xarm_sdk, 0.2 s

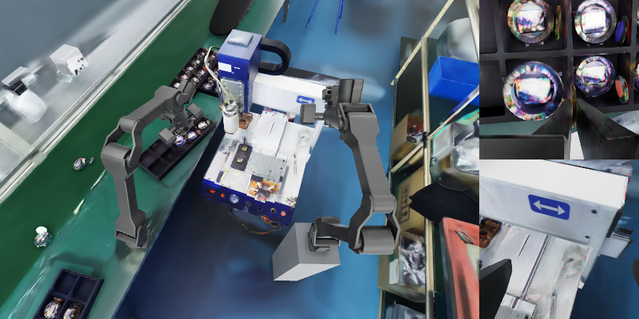R 354 -309 283, 76 0 -65, -1 -100 0, 86. L 408 194 93, 19 7 -98, 77 -63 10, 1. Camera -184 -42 875, 51 1 -86, 2 -100 0
right.set_servo_cartesian([354.4, -308.8, 282.8, -179.8, -49.7, -0.5])
right.set_gripper_position(848)
left.set_servo_cartesian([407.5, 193.5, 93.2, 174.0, -9.8, 51.8])
left.set_gripper_position(15)

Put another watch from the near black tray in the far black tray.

right.set_servo_cartesian([354.4, -308.8, 282.9, -179.8, -49.7, -0.5])
left.set_servo_cartesian([405.6, 211.3, 94.9, 174.1, -9.8, 52.2])
left.set_gripper_position(0)
